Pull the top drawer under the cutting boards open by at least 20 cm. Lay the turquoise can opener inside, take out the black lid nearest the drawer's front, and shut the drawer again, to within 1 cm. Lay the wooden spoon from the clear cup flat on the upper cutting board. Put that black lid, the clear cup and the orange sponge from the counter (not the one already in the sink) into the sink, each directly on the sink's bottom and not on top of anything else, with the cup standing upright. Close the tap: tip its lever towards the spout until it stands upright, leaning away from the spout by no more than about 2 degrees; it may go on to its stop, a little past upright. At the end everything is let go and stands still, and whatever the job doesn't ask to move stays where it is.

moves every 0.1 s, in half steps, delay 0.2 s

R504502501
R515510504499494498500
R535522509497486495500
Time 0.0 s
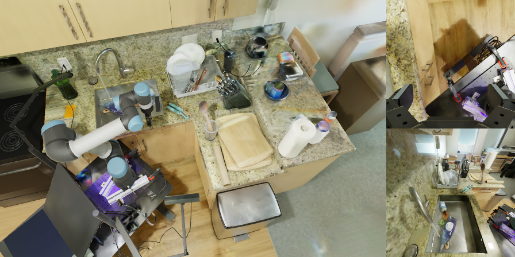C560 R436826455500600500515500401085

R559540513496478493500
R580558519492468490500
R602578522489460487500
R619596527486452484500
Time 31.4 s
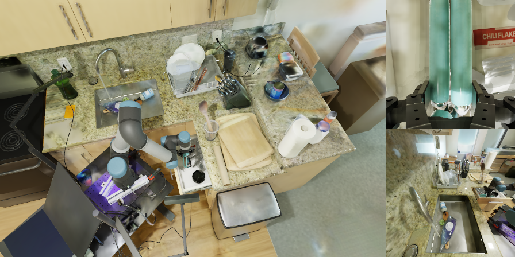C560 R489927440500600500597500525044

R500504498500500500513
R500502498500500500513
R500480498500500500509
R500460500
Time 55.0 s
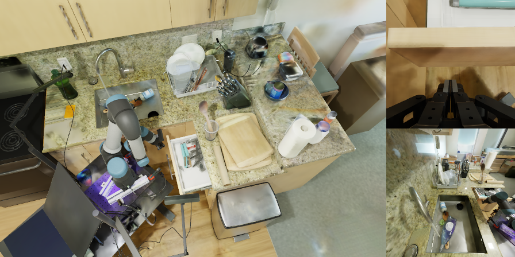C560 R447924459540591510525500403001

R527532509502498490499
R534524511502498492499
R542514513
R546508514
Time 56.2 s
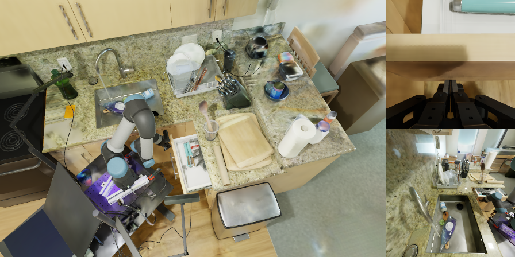C560 R459931462545588511525500403001

R552496515
R554496516
R554494516
R554494516
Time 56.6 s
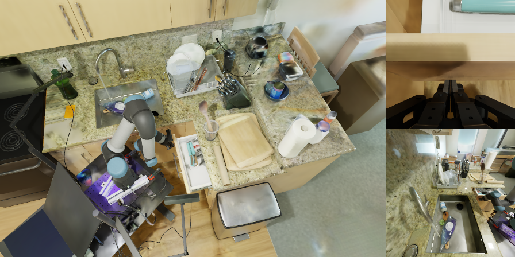C560 R465931463545589511525500403001

R554494516501500494499
R554494516502500492499
R554494516502500490499
R554496516502500490499
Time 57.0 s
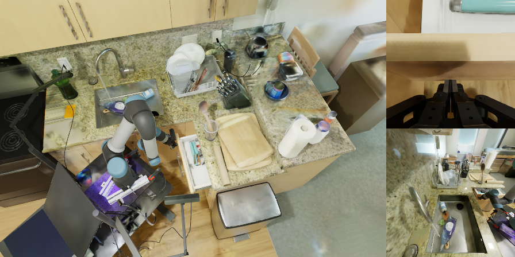C560 R471931465546588512525500403001

R554496516505500489499
R554498516505500489499
R554498516505500489499
R554498516503500488499
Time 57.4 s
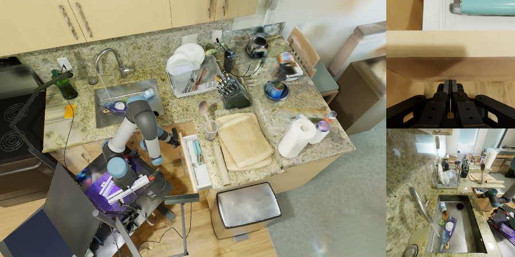C560 R476931466549587512525500403001

R554496516503500488499
R554496516503500488499
R552496515503498488499
R554496516503498488499
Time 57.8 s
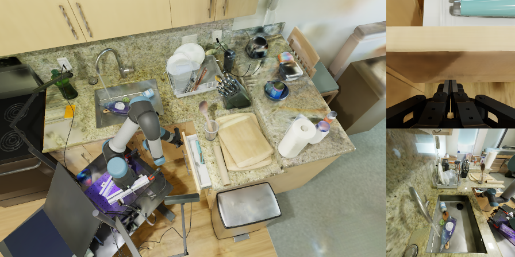C560 R482931468552584513525500403001

R554496516503498488499
R554498516503500488499
R554498516503500488499
R554498516503500488499
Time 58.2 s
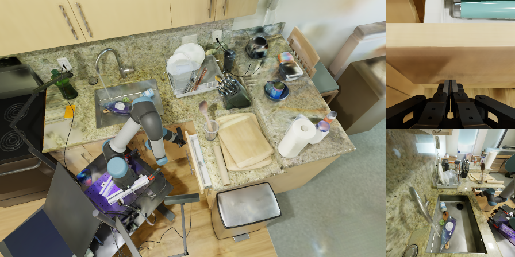C560 R488931469556582514525500403001

R552498515503500488499
R552498515503500488499
R552496513503498488499
R552496513503498488499
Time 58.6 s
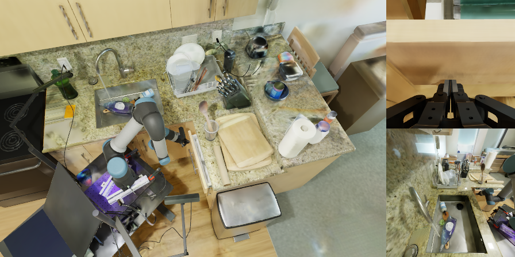C560 R494931471559579515525500403001

R550496513502498490499
R546496514502500490499
R542496513502500490499
R538498512502500492499
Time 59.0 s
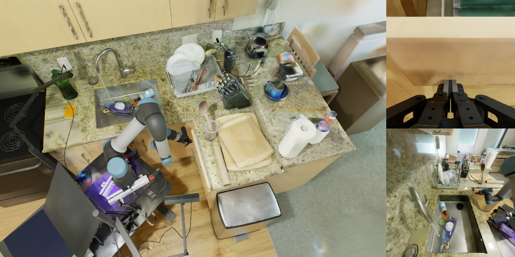C560 R499931472562576516525500403001

R534498511502500492499
R533498508502500492499
R529498507501500494499
R527496507501498494499
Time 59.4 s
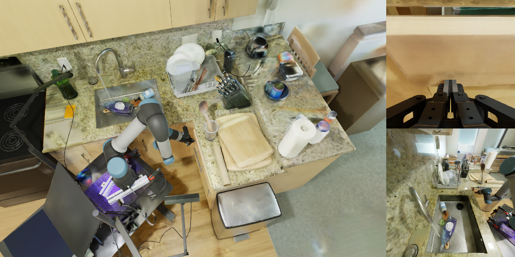C560 R504931474565574516525500403001

R525496506
R523496506501498494499
R521496507
R521498507
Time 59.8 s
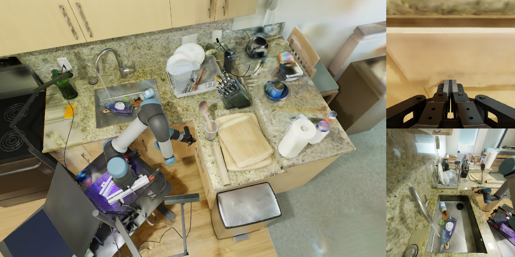C560 R507931474566573517525500403001

R519498507
R517498506501500496499
R515498504
R515498504
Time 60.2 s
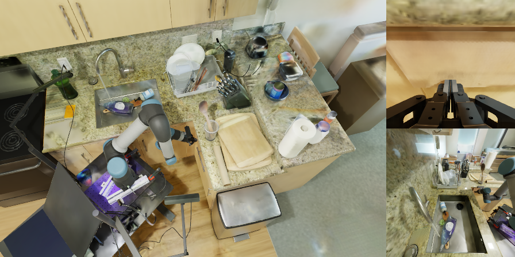C560 R508931475567572517525500403001

R514498503
R514498503
R514498503501500496499
R514498503
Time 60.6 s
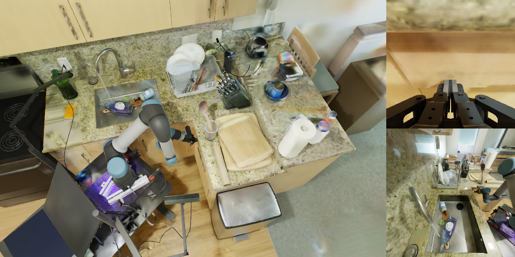C560 R510931475568571517525500403001

R512498503
R512496503
R512496503
R512496503
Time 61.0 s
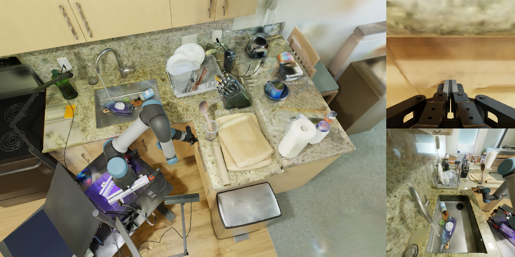C560 R511931475569571517525500403001

R514498503501500496499
R512498503
R510498502
R508498502
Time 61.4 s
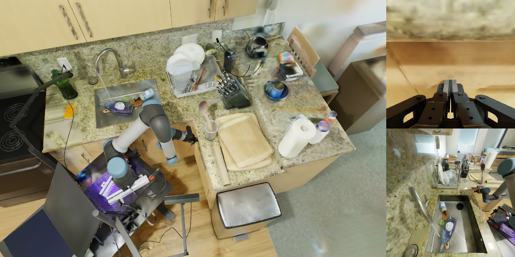C560 R512931476569570518525500403001

R506498501
R504498501
R504498501
hold
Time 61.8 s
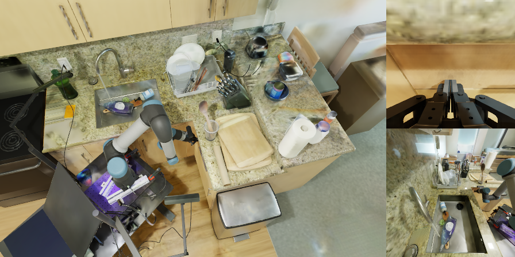C560 R512931476570569518525500403001

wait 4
R475482494
R452466488
R419440479
R391420474
R374402470500500500540
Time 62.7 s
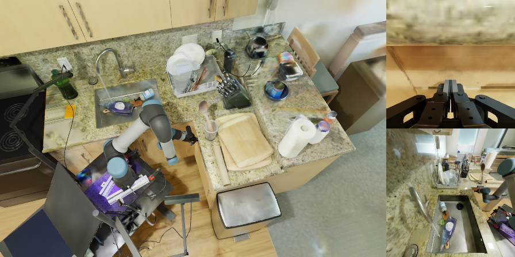C560 R510929475570569518525500403001

R364390467500500500540
R393412475500500500540
R410406456502492500540
R423402437502484499539
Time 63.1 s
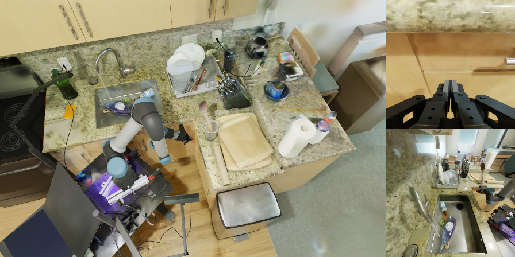C560 R495917471570569518525500403016

R443396409505470497525
R457392386507462496513
R471394371508454494512
R480394361508450492500
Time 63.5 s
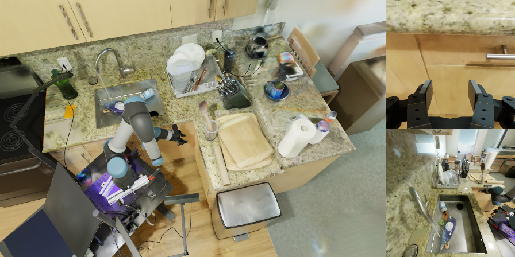C560 R488907464569569522530501405048

R485396356510448492500
R487398356511446490500
R489420390508460492500
R491426399510462492500
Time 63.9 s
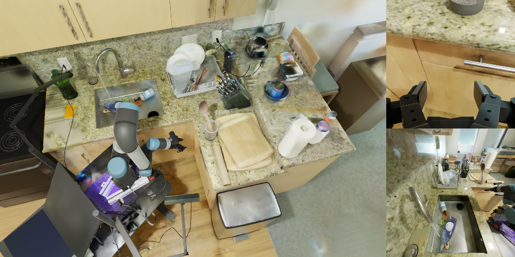C560 R487894448564567538549503413054

R493440424508472492500
R494442420508470494500
R495448433508474494500
R495442422508472494500
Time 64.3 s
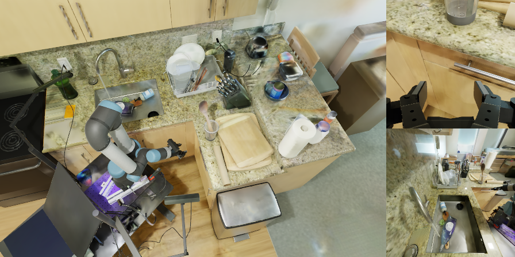C560 R486885434558564550563504423054

R495436414508470494500
R497448431505476495500
R496460451503482497500
R497474472503490497500
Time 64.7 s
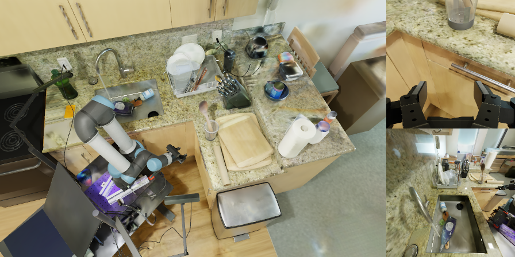C560 R486879425553562559572504431054

R497484487502494499500
R499492496
R500496500
hold
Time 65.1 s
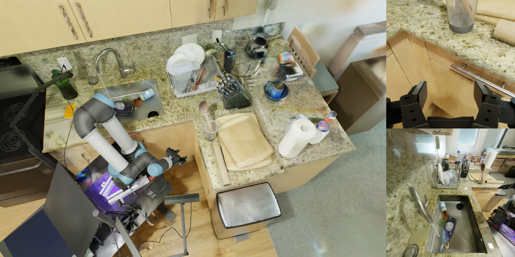C560 R485875420550560562576504435054

hold
hold
hold
R502498500
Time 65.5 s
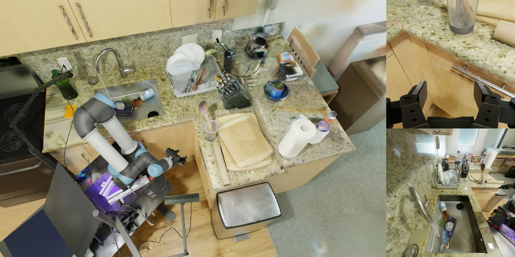C560 R485875420550560563576505435054

R508492500498494500500
R519480499498488500500
R531468500498480500500
R545456501498470500500
R561444503498462500500
R574434509500454498500
R587428516500446498500
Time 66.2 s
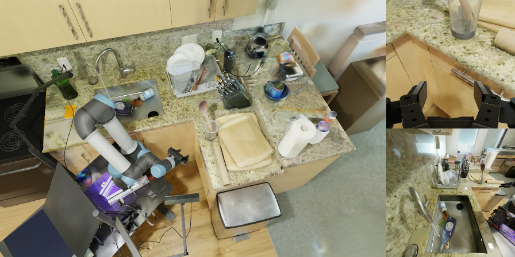C560 R489871420545560566581504441054

R597424523501440496500
R605422533503436497500
R610424545505432495500
R613426558508430494500
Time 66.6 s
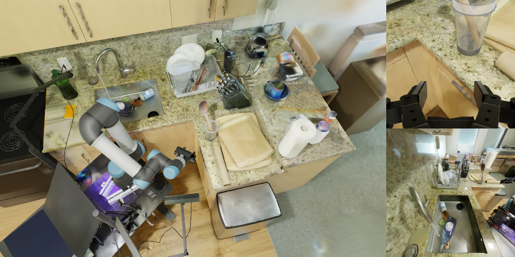C560 R499862421531559574591503460054

R612430570510428494500
R609436582512428493500
R602444592512428493500
R594452601514430493500
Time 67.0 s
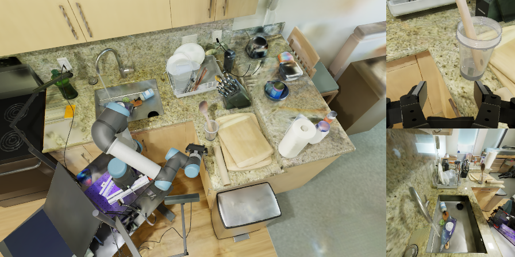C560 R513853427510557582599501487054

R584460608516434494500
R572468612518438494500
R560476611518442494500
R549482606518448494500
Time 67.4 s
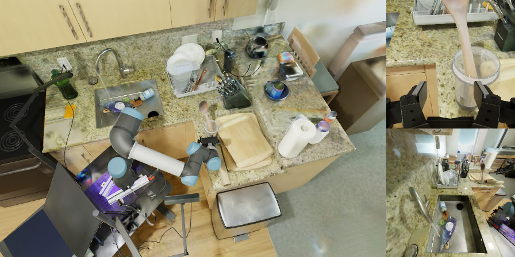C560 R526845440485551585598497520054

R537488598517454496500
R528492586515460498500
R519496571513468499500
R511500552508476500500
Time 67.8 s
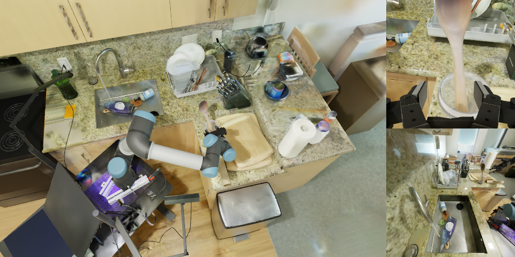C560 R531842451470546583592493537054

R506502534506486500500
R503504519502492500500
R501506511
R500506506
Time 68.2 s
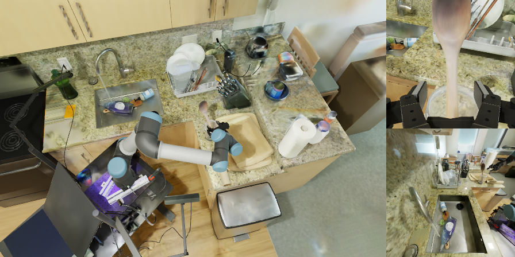C560 R533842458461542582588490547054

R499506504
R500506502
hold
hold
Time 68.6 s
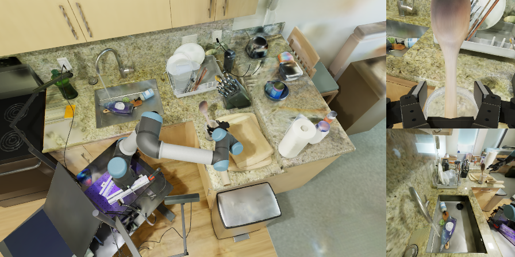C560 R533842459460542581587491548054

hold
hold
hold
hold
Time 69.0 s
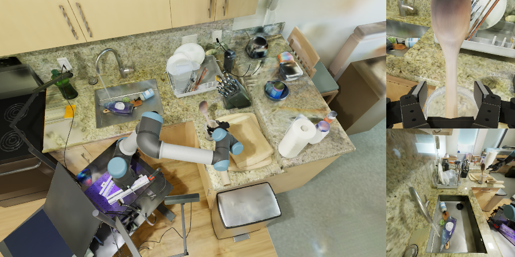C560 R533842459460543581587491548054

R496502507
R492508516
R487512526
R484514531
R483514535
R482514537
R480514538
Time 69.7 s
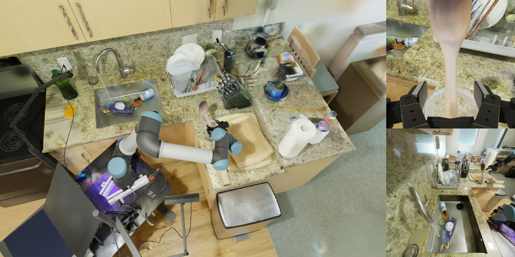C560 R532844461460543581587491548054

R480512538
R484508531
R485508527
R487506526
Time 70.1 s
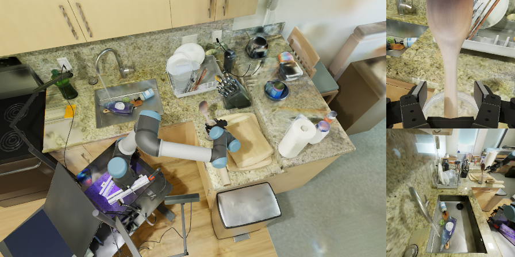C560 R530847466460543581587491548054

R488506524
R488506524
R488506524
R488504524
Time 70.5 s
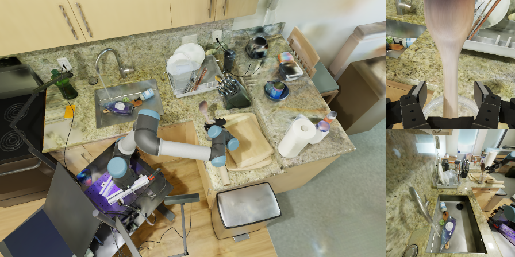C560 R529848469460543581587491548054

R489504520
R489502518
R490502516
R490502516
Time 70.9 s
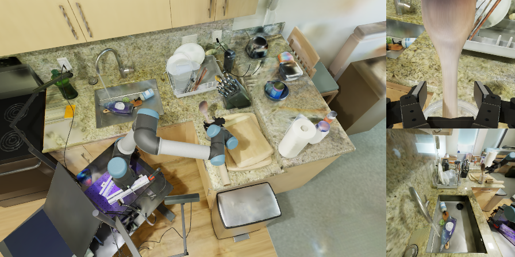C560 R528849471460543581587491548054

R490502514
R490500514
R493500513
R493498511
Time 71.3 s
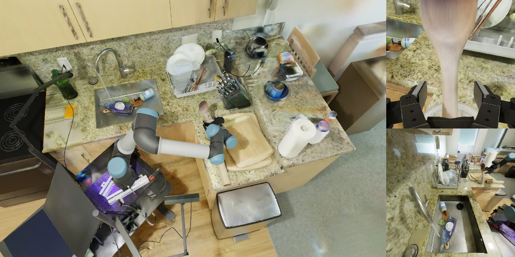C560 R527850473460543581587491548054

R493498511
R494498509
R494498509
R494498509
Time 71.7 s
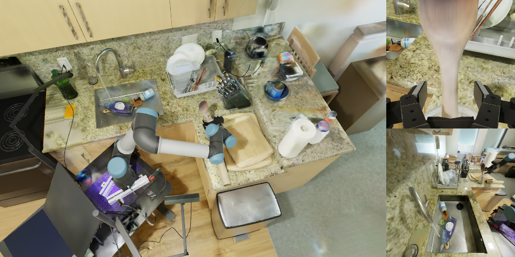C560 R527851474460543581587491548054

R494498509
R494498509
R494498509
R494498509
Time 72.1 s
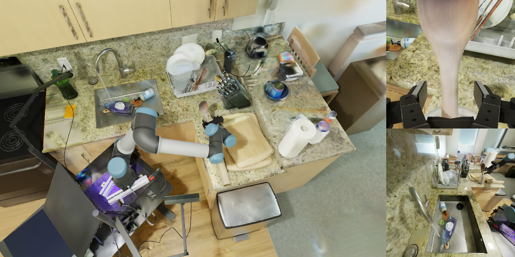C560 R526851475460543581587491548054

R494498509
R494498509
R494498507
R495496505502500499460
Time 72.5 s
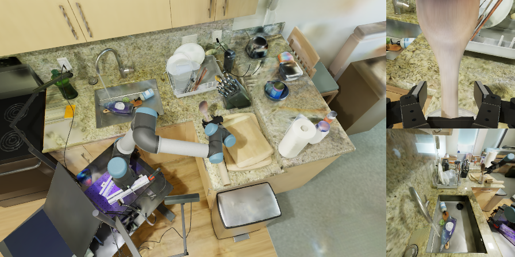C560 R526852476460543581587491548054

R497496503502500499460
R497494503502500499460
R497494503
R498494501500500500460
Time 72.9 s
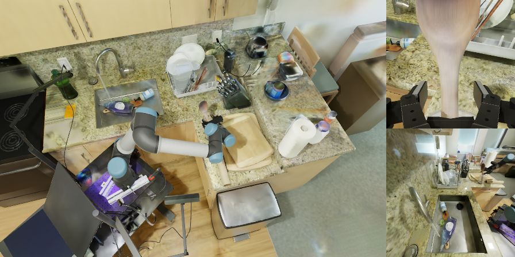C560 R525852476460542581587491548039

R498496501500500500474
R498498501500500500479
R498498500500500500479
R500500500500500500479
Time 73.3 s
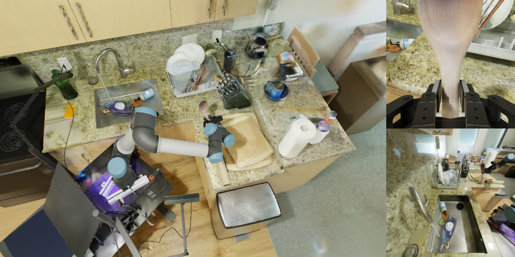C560 R525851477460542581587490548021

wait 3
R497468503
R494434507
R491394510
R488364514
R488344515
R485334517
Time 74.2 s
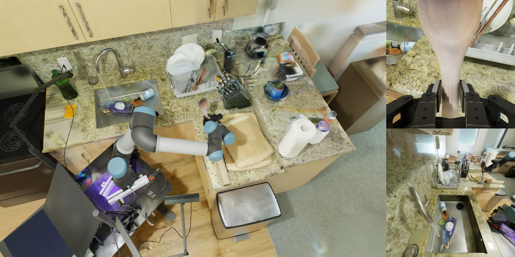C560 R524845477460542581587491548021

R487328517
R487326517
R522336502487502493490
R557348488476504488490
